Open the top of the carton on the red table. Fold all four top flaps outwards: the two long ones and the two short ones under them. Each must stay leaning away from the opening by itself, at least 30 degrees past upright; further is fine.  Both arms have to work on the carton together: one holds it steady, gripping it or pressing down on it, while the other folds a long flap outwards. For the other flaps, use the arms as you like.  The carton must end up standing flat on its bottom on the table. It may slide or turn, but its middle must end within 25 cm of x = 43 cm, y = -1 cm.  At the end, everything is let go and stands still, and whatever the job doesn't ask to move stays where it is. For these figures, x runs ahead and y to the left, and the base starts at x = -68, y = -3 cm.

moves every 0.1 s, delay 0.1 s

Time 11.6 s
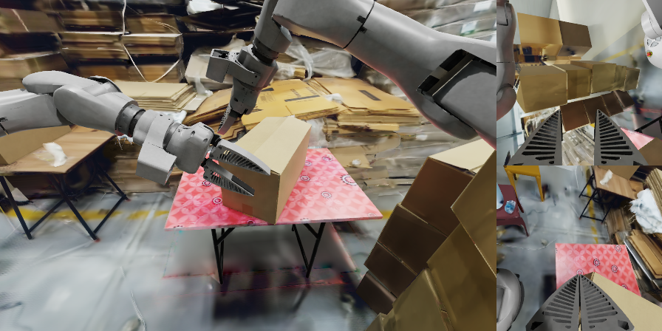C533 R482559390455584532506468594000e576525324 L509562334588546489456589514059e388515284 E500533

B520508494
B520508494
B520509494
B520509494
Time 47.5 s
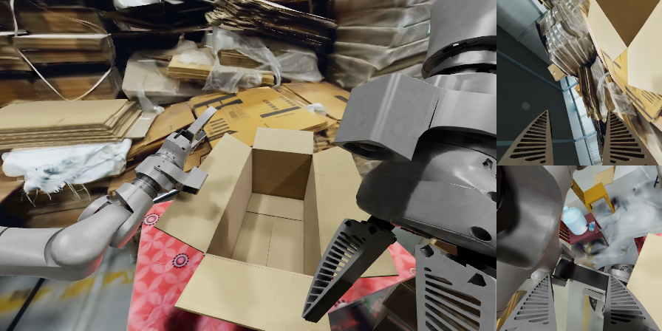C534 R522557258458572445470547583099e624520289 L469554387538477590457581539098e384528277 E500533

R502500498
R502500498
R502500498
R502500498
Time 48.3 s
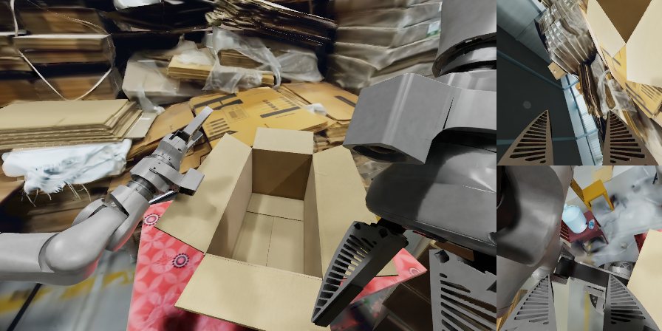C534 R523556257459572444470547583099e624519288 L469554388538477590457581539098e384528276 E500533

hold
hold
hold
hold
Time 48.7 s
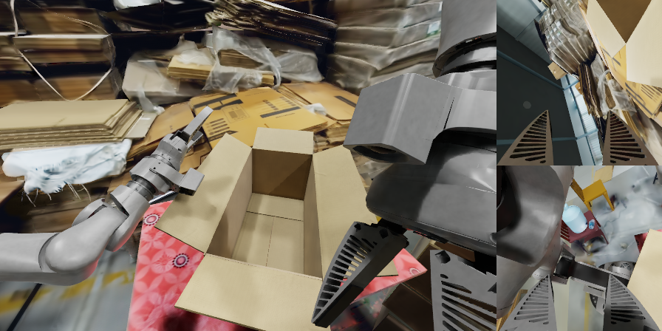C534 R523556257459572444470547583099e624519288 L469554388538477590457581539098e384528276 E500533

hold
hold
hold
hold
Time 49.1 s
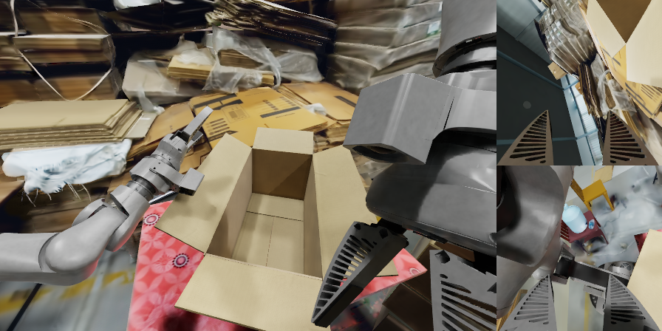C534 R523556257459572444470547583099e624519288 L469554388538477590457581539098e384528276 E500533

hold
hold
hold
hold
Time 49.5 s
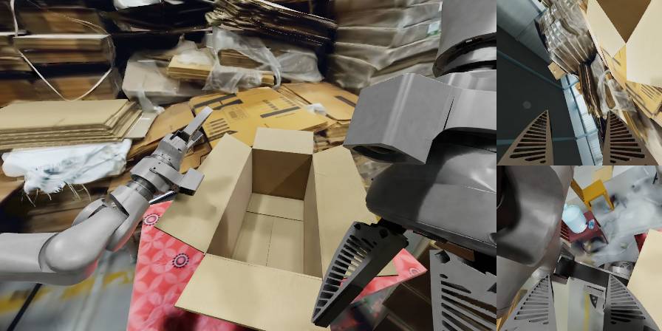C534 R523556257459572444470547583099e624519288 L469554388538477590457581539098e384528276 E500533

done
